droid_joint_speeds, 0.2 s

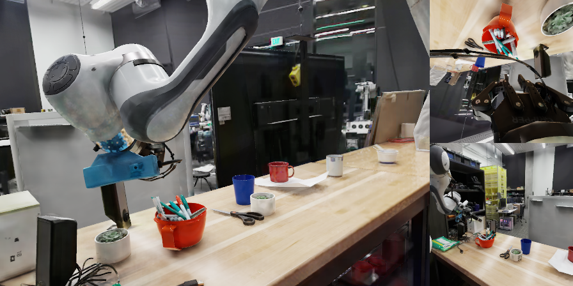R joints 30 19 9 -108 -64 110 113, 602 232 213, 51 -63 -59, 70 70 -14, 34. Camera -28 543 349, 76 -63 -12, -64 -76 -6

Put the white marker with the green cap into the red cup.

[0.00, -0.01, 0.00, -0.01, 0.00, 0.00, 0.00, 0.61]
